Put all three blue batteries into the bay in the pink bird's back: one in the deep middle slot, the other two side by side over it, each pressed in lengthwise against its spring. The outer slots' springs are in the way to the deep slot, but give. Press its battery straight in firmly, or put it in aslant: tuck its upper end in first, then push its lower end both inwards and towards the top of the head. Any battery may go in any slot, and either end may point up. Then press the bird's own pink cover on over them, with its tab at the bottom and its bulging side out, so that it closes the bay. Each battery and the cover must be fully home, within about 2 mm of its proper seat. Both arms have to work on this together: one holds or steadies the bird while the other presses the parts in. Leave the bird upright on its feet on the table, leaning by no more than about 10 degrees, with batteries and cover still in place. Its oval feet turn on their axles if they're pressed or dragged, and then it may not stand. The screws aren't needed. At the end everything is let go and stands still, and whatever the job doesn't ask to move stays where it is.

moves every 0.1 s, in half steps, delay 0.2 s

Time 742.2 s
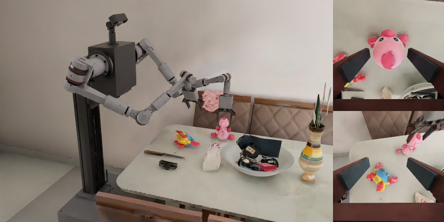C520 R550673731527582550588500453078e472655645 L599705746498600501597502475078e531654787

R494480489 L502476499
R491478489 L502472499
R493482488 L500476500
R493482488 L500476500
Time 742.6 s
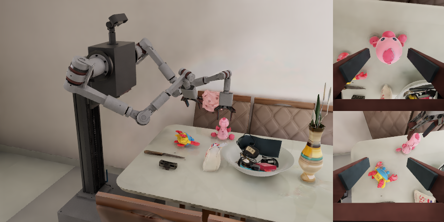C520 R548669728527583549588499453078e473654643 L600700747498600502597502474078e532652786

R490478487 L502474499e510488507
R493480490 L502476499e510488507
R494482489 L501476502
R492480486 L503472500
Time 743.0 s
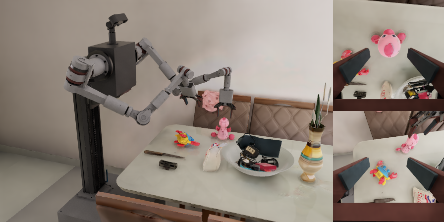C520 R546665726527583550588499453078e473654642 L599695745498600501597502474078e533650786

R491482489 L502474499
R496490495 L500488500
hold
hold
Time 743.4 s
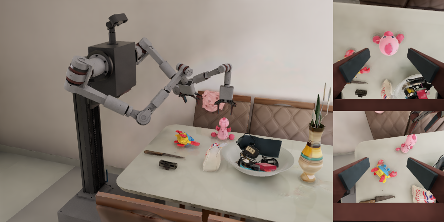C520 R545662723527583550588499453078e474653640 L600690746498600501597502474078e535648786

hold
hold
hold
hold
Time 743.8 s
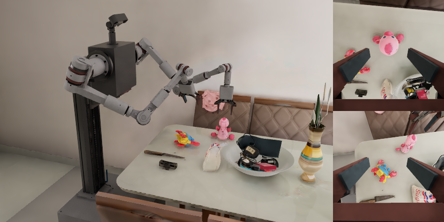C520 R545661723527582550588499453078e474653640 L600690746498600501597502474078e535648786

hold
hold
hold
hold
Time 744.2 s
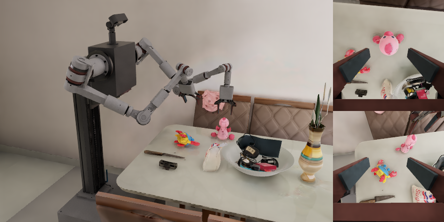C520 R545661723527582550588499453078e474653640 L600690746498600501597502474078e535648786

hold
hold
hold
hold
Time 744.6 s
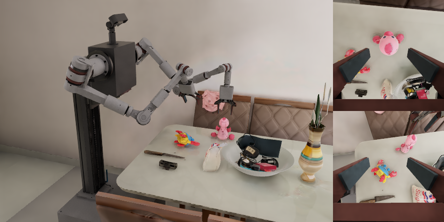C520 R545661723527582550588499453078e474653640 L600690746498600501597502474078e535648786

done
